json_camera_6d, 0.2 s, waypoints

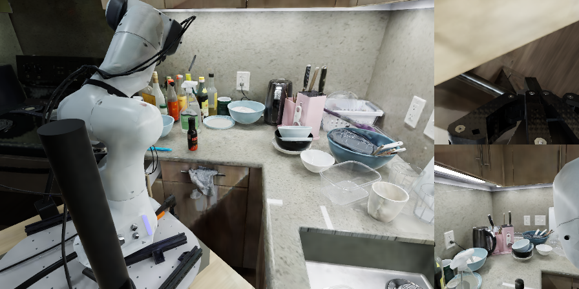R -497 181 983, -7 95 31, -92 6 -38, 1. Camera 544, 0 -88 -47
{"arm": {"position": [-0.497, 0.181, 0.983], "rotation": [0.375, 0.312, -0.873, -0.925, 0.060, -0.376], "gripper": 0.001}}

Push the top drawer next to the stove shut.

{"arm": {"position": [-0.488, 0.158, 1.031], "rotation": [0.308, 0.486, -0.818, -0.950, 0.119, -0.287], "gripper": 0.000}}
